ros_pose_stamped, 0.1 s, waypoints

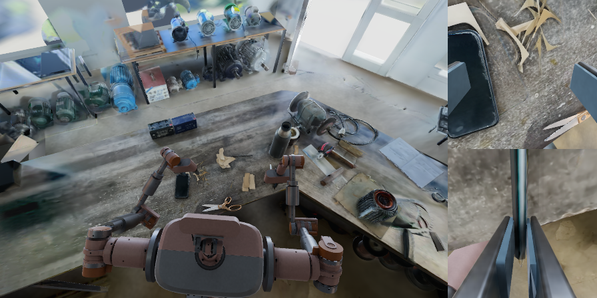R 484 -312 61, 0 0 -100, 11 -99 0, 8. L 503 179 103, 10 -32 -94, -1 -95 32, 78. Camera -128 -39 1388, 53 3 -84, 7 -100 1
right_pose: {position: {x: 0.4839, y: -0.3119, z: 0.0605}, orientation: {x: 0.998, y: 0.057, z: -0.001, w: 0.002}}
right_gripper: {position: 0.0077}
left_pose: {position: {x: 0.5027, y: 0.1788, z: 0.1026}, orientation: {x: 0.986, y: 0.002, z: 0.052, w: 0.160}}
left_gripper: {position: 0.0780}

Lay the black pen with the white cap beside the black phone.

right_pose: {position: {x: 0.4824, y: -0.3116, z: 0.0590}, orientation: {x: 0.998, y: 0.055, z: 0.001, w: -0.001}}
right_gripper: {position: 0.0000}
left_pose: {position: {x: 0.4827, y: 0.0577, z: 0.1044}, orientation: {x: 0.968, y: 0.005, z: 0.032, w: 0.248}}
